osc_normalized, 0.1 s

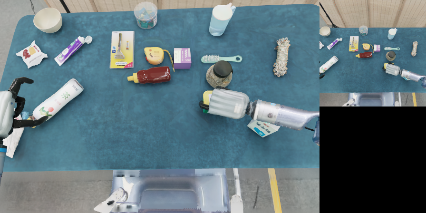R 394 -170 69, 24 0 -97, -1 100 0, 84, tips -32 80 124, -43 152 130, -41 81 83, -51 85 62, -65 76 51. L 338 355 227, 55 -39 -74, 83 26 49, 90, tips -17 72 137, -10 152 144, 11 77 95, 23 85 78, 40 86 69. Camera 150 0 715, 33 4 -94, 1 -100 -4

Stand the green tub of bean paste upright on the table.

[-0.005, -0.003, -0.009, 0.000, 0.000, 0.000, 0.26, 0.000, 0.000, 0.000, 0.000, 0.000, 0.000, 0.000, 0.000, 0.000, 0.000, 0.000, 0.000, 0.000, 0.000, 0.000, 0.000, 0.000, 0.000, 0.000, 0.000, 0.000, -0.96, 0.000, 0.000, 0.000, 0.000, 0.000, 0.000, 0.000, 0.000, 0.000, 0.000, 0.000, 0.000, 0.000, 0.000, 0.000]
